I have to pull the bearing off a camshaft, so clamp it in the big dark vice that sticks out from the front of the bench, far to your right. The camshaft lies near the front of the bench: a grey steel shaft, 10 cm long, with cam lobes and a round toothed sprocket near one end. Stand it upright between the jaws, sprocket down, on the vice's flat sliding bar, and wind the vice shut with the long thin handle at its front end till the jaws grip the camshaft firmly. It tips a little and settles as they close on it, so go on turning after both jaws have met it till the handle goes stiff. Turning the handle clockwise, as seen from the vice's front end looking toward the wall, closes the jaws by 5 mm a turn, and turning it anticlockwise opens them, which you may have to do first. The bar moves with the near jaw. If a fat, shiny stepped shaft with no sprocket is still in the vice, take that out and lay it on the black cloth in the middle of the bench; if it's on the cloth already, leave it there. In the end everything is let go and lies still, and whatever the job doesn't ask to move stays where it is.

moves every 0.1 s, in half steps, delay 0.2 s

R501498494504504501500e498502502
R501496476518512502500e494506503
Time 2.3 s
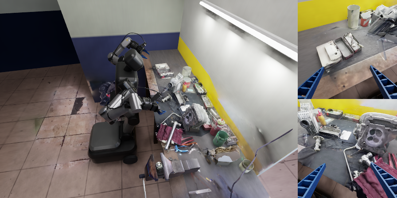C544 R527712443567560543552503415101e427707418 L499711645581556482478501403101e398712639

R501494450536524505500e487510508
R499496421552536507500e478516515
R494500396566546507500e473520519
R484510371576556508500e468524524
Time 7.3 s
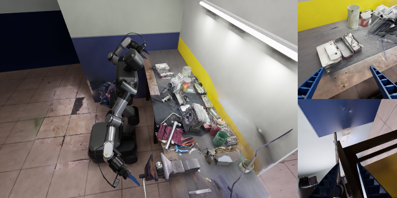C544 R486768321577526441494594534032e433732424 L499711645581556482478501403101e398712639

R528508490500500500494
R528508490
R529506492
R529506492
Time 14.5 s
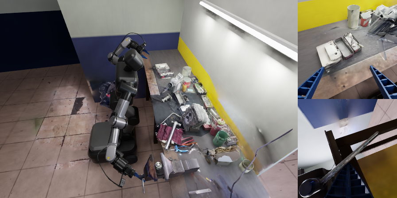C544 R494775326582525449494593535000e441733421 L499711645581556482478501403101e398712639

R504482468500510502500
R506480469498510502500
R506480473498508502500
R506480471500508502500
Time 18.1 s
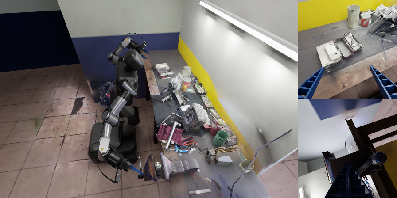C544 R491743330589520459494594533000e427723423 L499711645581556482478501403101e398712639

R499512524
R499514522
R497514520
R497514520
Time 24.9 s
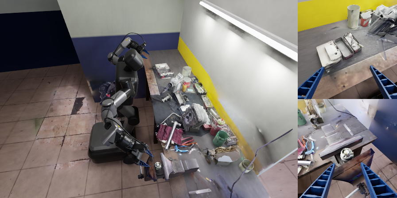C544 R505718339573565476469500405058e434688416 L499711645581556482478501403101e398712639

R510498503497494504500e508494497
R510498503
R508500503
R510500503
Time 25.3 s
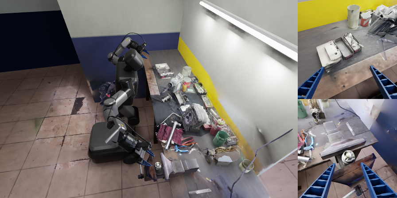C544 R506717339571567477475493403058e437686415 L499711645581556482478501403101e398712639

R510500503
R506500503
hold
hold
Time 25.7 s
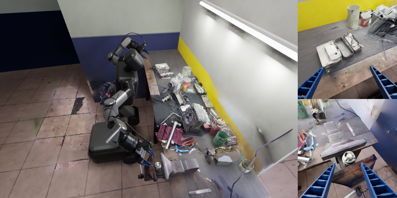C544 R507717339571567477476493403058e438686415 L499711645581556482478501403101e398712639

R506508497
R513516494
R516518490
R513518492
R513516492
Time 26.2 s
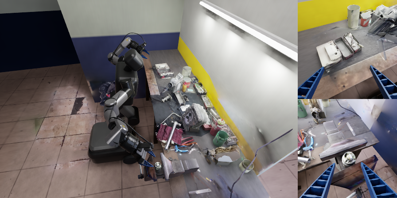C544 R509719339571567478476493403058e439686414 L499711645581556482478501403101e398712639

R511514493
R511510493
R509508495
R508508497500500500495
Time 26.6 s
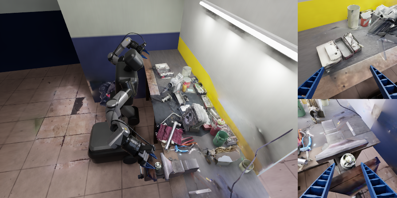C544 R511722337571567478476493403058e442688413 L499711645581556482478501403101e398712639

R508508497500500500495
R508508497
R508508497
R506506497
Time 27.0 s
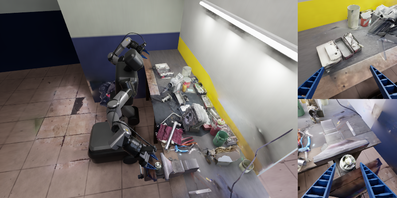C544 R512724337571567478476493403053e443688413 L499711645581556482478501403101e398712639

R506506497
R506506497
R506506497
R506504497
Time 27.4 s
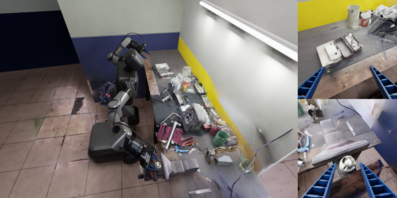C544 R514725336571567478476493403053e444689413 L499711645581556482478501403101e398712639

R506504497
R506504499
R504504499
R506506499
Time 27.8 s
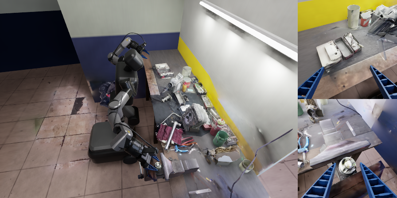C544 R515726336571567478476493403053e445689412 L499711645581556482478501403101e398712639

R506506499
R506506499
R504502499
R504500499500500500460
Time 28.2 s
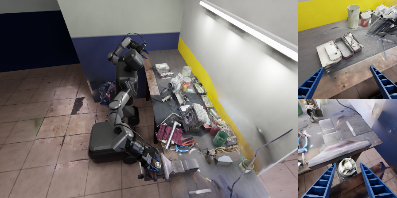C544 R515727335571567478476493403053e446690412 L499711645581556482478501403101e398712639

R502500500500502500460
R500502500500502500461e494496503
R496502499500500498462
R491502495500502500463
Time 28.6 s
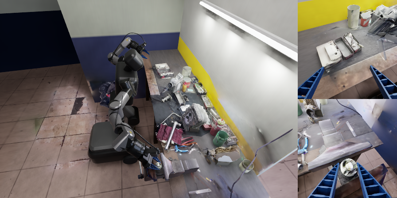C544 R517727336571567478476493403039e446689412 L499711645581556482478501403101e398712639

R494502497500502500463
R496502497
R496502497
R496502499
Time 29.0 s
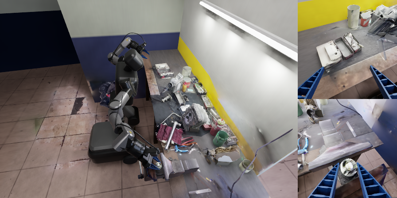C544 R517727336571567478476493403039e446689412 L499711645581556482478501403101e398712639

hold
hold
hold
hold
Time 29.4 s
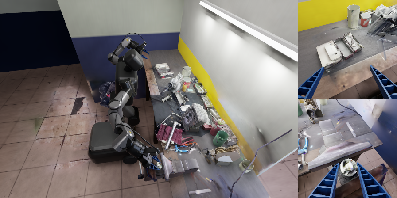C544 R517727335571567477476493403039e446689412 L499711645581556482478501403101e398712639

R498490502
R499478506
R503468508
R507466511498500498466
R507472509498500498466
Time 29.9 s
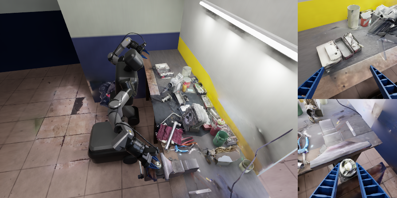C544 R516725336570568477475493403035e445688413 L499711645581556482478501403101e398712639

R507470509500498498466
R509466511
R511464512
R514464514
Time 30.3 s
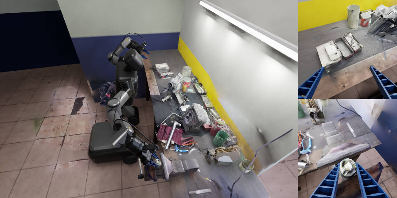C544 R515721338570568477475493403035e444686413 L499711645581556482478501403101e398712639

R514464516
R512466514
R510466516
R506464515
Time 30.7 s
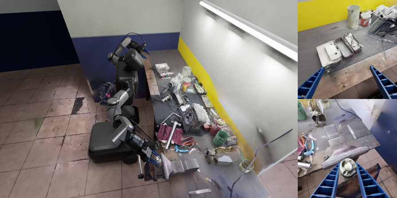C544 R515714340570568477475493403035e443682414 L499711645581556482478501403101e398712639

R504464515
R504464513
R506466513
R506468513
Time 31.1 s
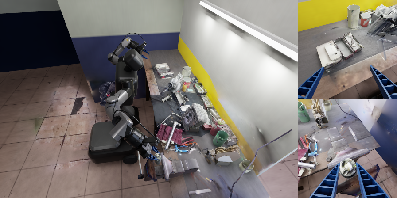C544 R515709342569568477475493403035e442680415 L499711645581556482478501403101e398712639

R507478511
R507488505e493490505
R508492503
R504496501
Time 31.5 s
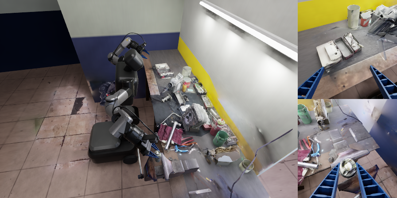C544 R515706344570568477475493403035e441678416 L499711645581556482478501403101e398712639

R506494501
R506494501
R506494503
R506494503
R504496503
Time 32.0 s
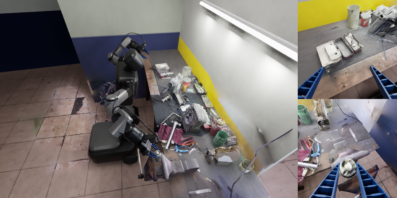C544 R515705344570568477475493403035e441677416 L499711645581556482478501403101e398712639

hold
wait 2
R499492506501500494490e488504502
R493470523502496482490e463514507
R482442544502492468490e434530513
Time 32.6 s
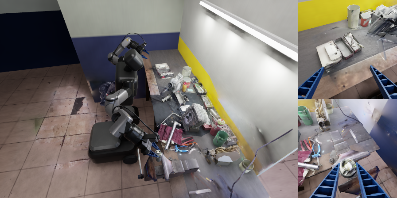C544 R516705344571567478476493403035e440678417 L499711645581556482478501403101e398712639

R467420564504490458490e414550522
R449412578503488452490e405570529
R436416586501488450490e408588538
R425432587500492454490e417598545
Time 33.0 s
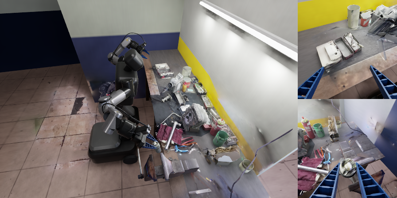C544 R511692355585549483481500402035e427685420 L499711645581556482478501403101e398712639

R431454579498494459490e437594546
R443472565496496469490e456580540
R464486539499498482490e478550525
R487494518499498492490e493520509
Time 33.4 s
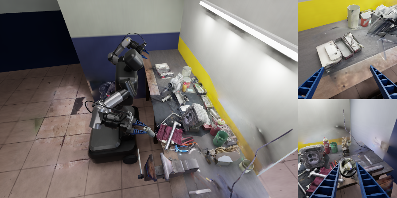C544 R497680371597521488487505401035e412702428 L499711645581556482478501403101e398712639

R499500506
hold
hold
hold
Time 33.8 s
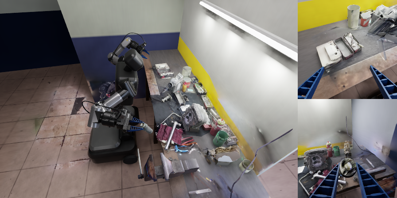C544 R493679374598515489488505401035e410707431 L499711645581556482478501403101e398712639

R509502505502498502490e503496496
R536506517503492506490e512492487
R572512536506484513490e526484473
R611518562507474519490e544478460
R634526585507470523490e557472451
R647536607506466529490e570468449
